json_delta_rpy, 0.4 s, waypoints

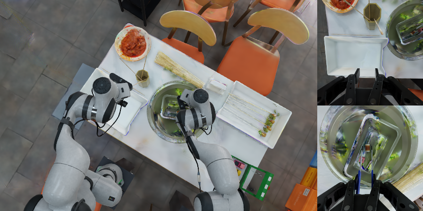R 615 70 106, 2 -3 -100, 67 74 0, 41. L 400 431 279, -1 0 -100, 0 -100 0, 45. Camera 352 144 1475, 12 8 -99, 52 -85 0

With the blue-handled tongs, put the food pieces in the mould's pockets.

{"right": {"position": {"x": 0.3, "y": -2.6, "z": -13.0}, "rotation": {"roll": 0.0, "pitch": -0.5, "yaw": -0.4}}, "left": {"position": {"x": 0.0, "y": 0.0, "z": 0.1}, "rotation": {"roll": 0.0, "pitch": -0.1, "yaw": -0.1}}}
